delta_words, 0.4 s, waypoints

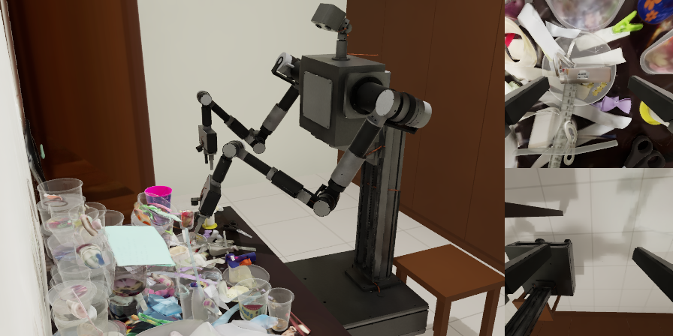R -193 773 2168, 2 100 0, -33 0 94, 82. L -191 796 1612, -41 91 -3, -8 0 100, 82. Camera 864, 0 34 94, 100 0 0

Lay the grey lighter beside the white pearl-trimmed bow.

R right 1 down 1 away 2 tipaway 0 L left 2 down 10 near 3 tipaway 0 close 1
